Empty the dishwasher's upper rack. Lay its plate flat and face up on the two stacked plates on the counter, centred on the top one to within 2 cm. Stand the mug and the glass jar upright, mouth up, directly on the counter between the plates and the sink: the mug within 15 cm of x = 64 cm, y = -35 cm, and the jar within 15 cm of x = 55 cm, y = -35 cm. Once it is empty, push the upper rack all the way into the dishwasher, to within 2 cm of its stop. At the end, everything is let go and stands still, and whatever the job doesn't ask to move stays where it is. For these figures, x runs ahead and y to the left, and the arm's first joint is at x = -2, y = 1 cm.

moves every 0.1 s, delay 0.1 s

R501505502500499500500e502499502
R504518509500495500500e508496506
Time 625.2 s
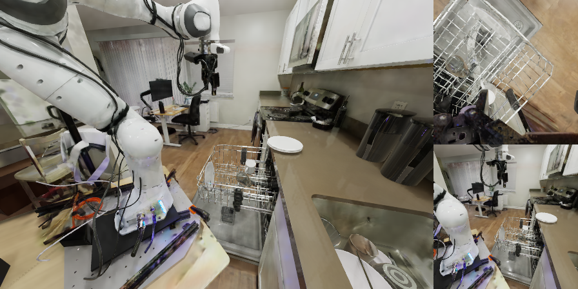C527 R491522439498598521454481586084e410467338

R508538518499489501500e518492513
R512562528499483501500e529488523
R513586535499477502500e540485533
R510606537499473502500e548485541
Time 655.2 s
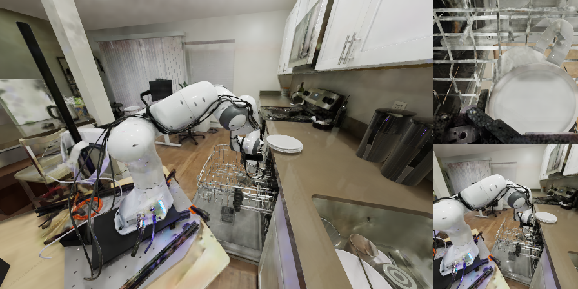C527 R569654476516595526404509526083e507522386

R481441507498499492490
R480442508500499495490
R480448508
R481454508
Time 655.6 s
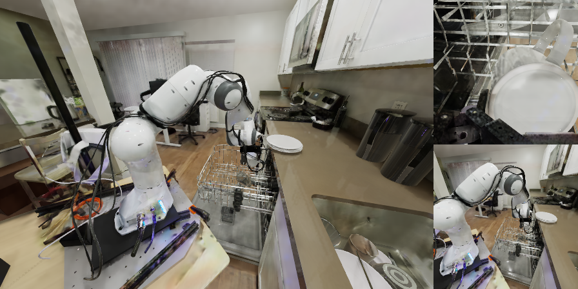C527 R567640476524594524405517527083e501510388

R482465508
R482474510
R483484511501498503490
R485490512501498503490
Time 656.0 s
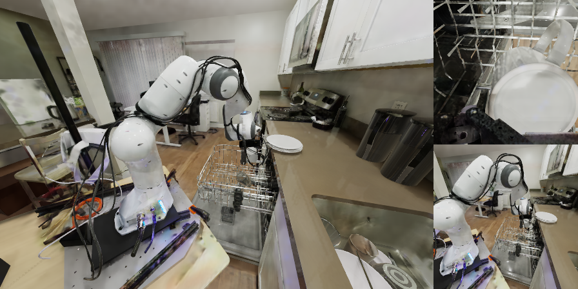C527 R566631475526594524406520526083e497502387

R486494513501498503490
R487495513501498503490
R488495514502498503490
R489494514502498503490
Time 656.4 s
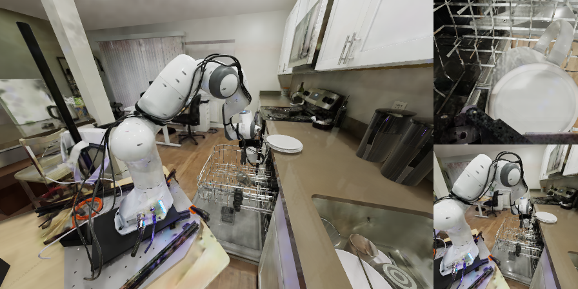C527 R565630475526594524405519526083e497501386

R491494513501498502490
R494496508
R498498504
hold
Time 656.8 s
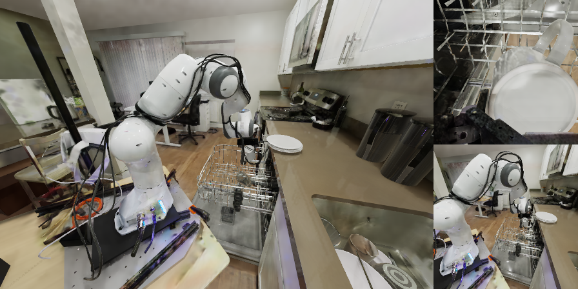C527 R562629478524594525405517526083e496500386

R502501499
R502501499
hold
hold
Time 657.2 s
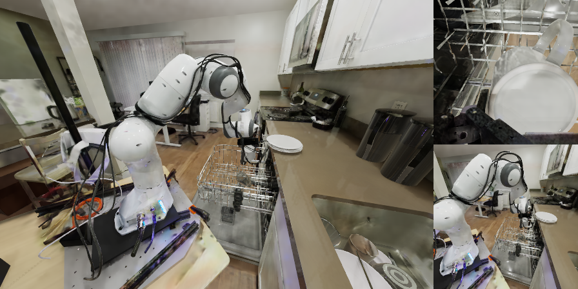C527 R562629478523594525405517525083e497500386

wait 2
R499494494500498500490
R498488487499496500490
R496480478498493500490
R494473470497491500490
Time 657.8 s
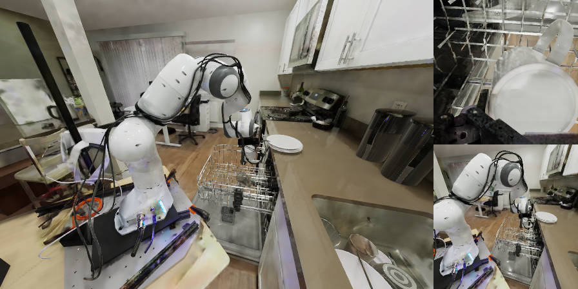C527 R562628477523594525404517522083e497499384

R491468464496490501490
R489465461496489501490
R488464460496489500490
R487465459496489500490
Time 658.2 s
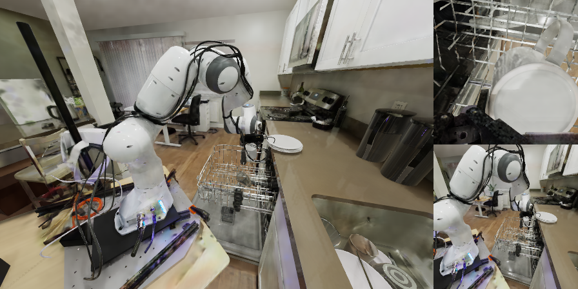C527 R562619469520595525402517512083e495493375

R486465459496489500490
R486465460495489500490
R489465461495488500490
R491465461495487499490
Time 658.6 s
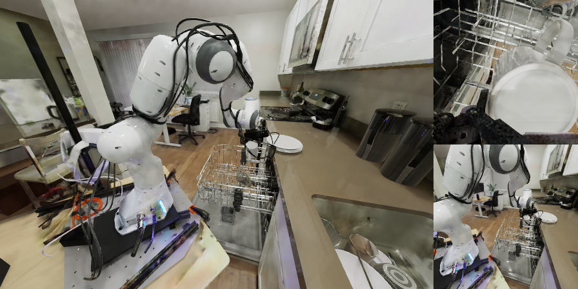C527 R560610458516596523401517500083e491485365

R495465462495485499490
R498465461494484499490
R503465462494481499490
R507464463493479499490
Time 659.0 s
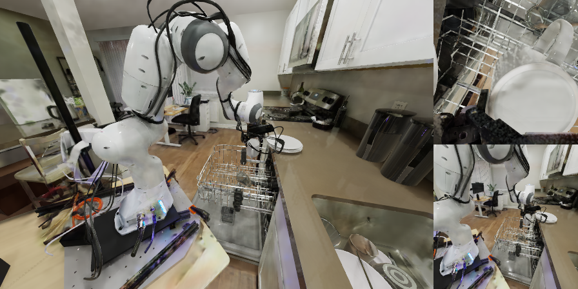C527 R559601447512597520403515483083e485479357

R510464464493478499490
R513463465493478499490
R515462466494477498490
R518460467494477498490
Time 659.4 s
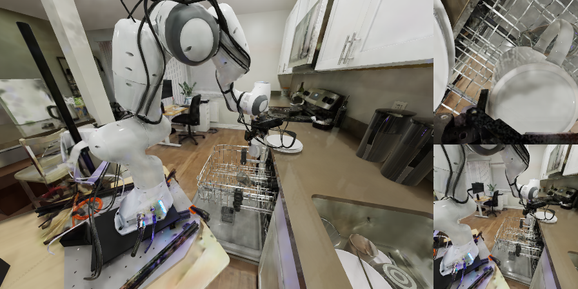C527 R560592434506599514411512456083e479475350

R519459467494477498490
R520459467494477499490
R522461468494479499490
R525464468495480499490
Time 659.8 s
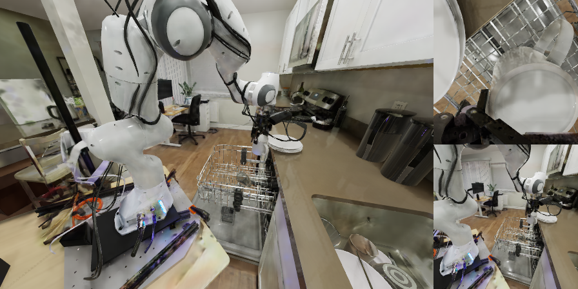C527 R563584425504600508423508437083e476474347

R529470468496483498490
R532475467497486498490
R537482467497489498490
R541487466498491498490
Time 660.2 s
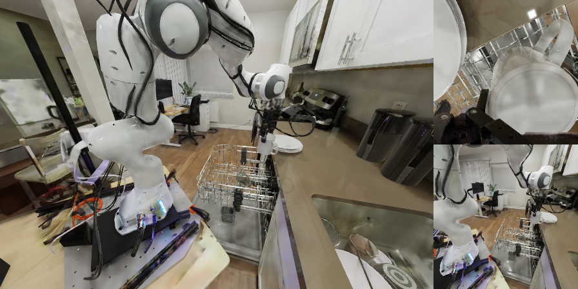C527 R568578415502600503436504423083e475474345

R545492467499492498490
R547495467500492499490
R548498467500492499490
R548499469500493499490
